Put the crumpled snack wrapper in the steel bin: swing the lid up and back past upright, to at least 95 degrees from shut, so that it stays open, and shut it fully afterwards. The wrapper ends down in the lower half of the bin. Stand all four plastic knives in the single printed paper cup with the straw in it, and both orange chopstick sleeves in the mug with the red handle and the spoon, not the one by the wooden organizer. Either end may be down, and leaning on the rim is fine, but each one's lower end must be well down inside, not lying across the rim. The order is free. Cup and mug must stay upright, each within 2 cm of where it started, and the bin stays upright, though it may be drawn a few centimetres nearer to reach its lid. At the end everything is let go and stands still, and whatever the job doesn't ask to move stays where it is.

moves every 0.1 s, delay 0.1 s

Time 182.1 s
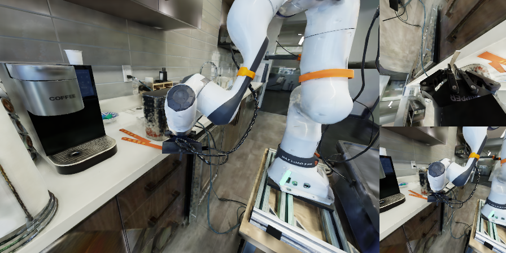C524 R493582396498573569400500497012e576450373

R516470501503500499490
R513481508502501498490
R510487507501501497490
R508488507
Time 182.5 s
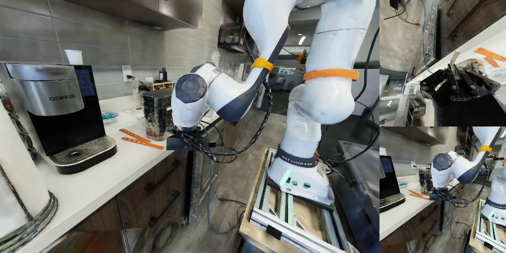C524 R497576392496571570400498496012e584447368

R506487506
R504489503
R503493500
R502497499
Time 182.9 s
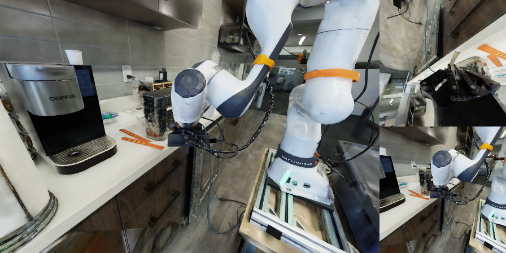C524 R498573394498571570400501497012e586446368

hold
hold
R499502500
R498502500
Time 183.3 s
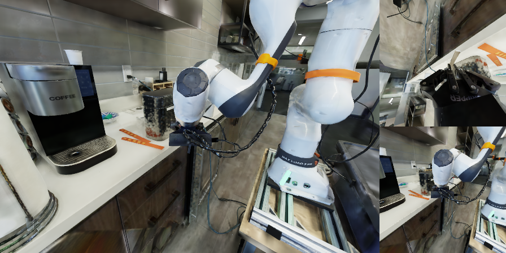C524 R499572394498571571400501496012e588446367

R498502499
R498502499
R498502499
R498502499
R498502499
R488481491498494496490
R478461482496487491490
R470441475495482487490
R467428473495479486490
R468423472496478485490
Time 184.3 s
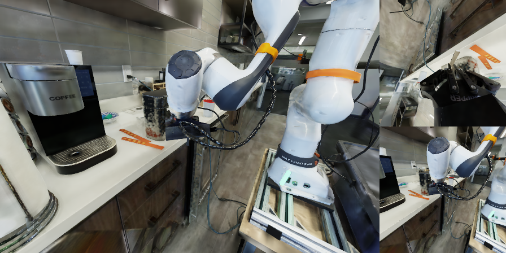C524 R493564389497574567402510485012e591445366

R470424472495477485490
R470430475495477484490
R468436479495478484490
R465447487495478483490
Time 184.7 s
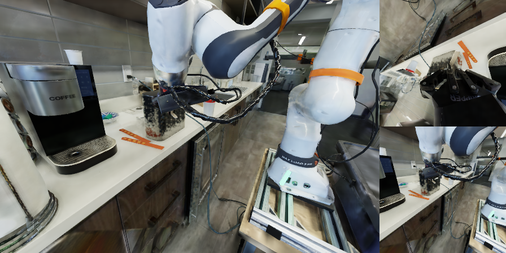C524 R483542381493579561410522462012e597444363

R462455493494478483490
R458467500493479482490
R454477506493479482490
R464489506495486487490
